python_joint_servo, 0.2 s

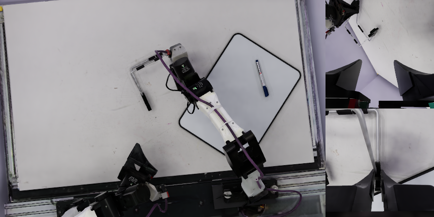R joints 25 122 90 -29 0 7, 437 -93 43, 43 20 -88, 32 -95 -6, 13. L joints -71 59 37 -28 -26 63, 184 92 153, 61 -41 -68, -55 39 -74, 78. Camera 258 -9 1520, 5 -1 -100, -11 -99 0
right.servo_j([0.435, 2.130, 1.563, -0.515, 0.005, 0.130])
right.gripper.move(0.013)
left.servo_j([-1.241, 1.022, 0.650, -0.489, -0.456, 1.096])
left.gripper.move(0.078)

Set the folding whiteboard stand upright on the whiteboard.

right.servo_j([0.433, 2.067, 1.579, -0.575, -0.006, 0.130])
right.gripper.move(0.000)
left.gripper.move(0.079)
